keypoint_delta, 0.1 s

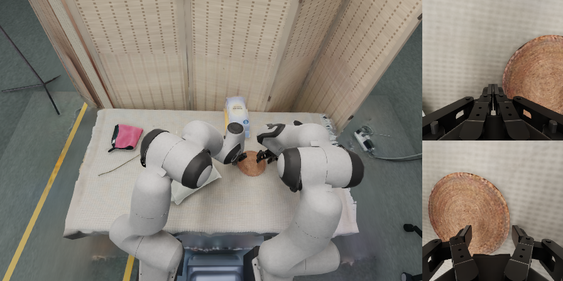R 315 1168 577, -28 96 -5, 95 29 8, 58. L 155 1168 567, 10 100 -1, 99 -9 9, 1. Camera 1203, 2 86 52, 100 -3 0

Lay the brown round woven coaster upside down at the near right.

R500508505501499504492498504 L501509501498500501507500502
